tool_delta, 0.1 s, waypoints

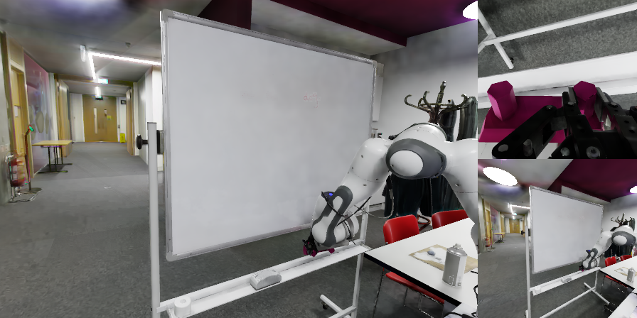R 364 571 1055, -1 91 41, -97 9 -22, 25. Camera 652, 1 14 99, 100 -4 0

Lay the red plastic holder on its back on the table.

R503451493510513480475
